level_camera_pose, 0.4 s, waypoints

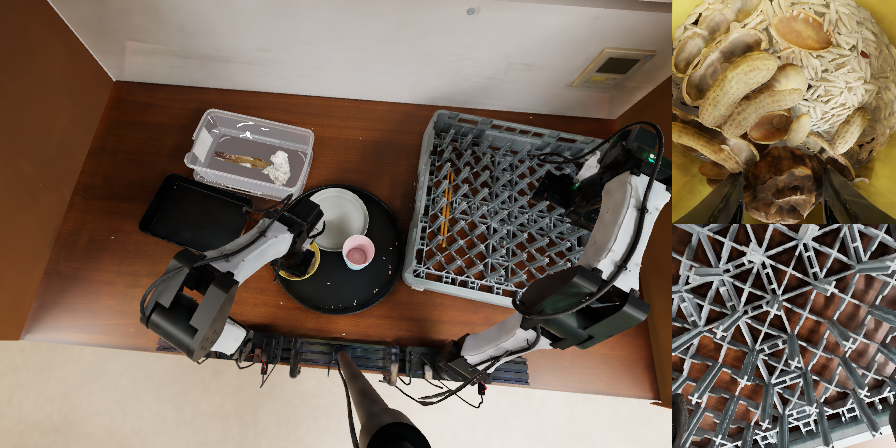R 492 695 277, 8 99 13, 83 0 -55, 93. L -99 868 181, -4 99 -11, 92 0 -38, 37. Camera 905, 1 94 33, 100 -1 0
R623674319508599513583500445093 L475717295496599489592500462037

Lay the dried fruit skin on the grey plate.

R623674319508599513583500445092 L477712298496599490592499462033
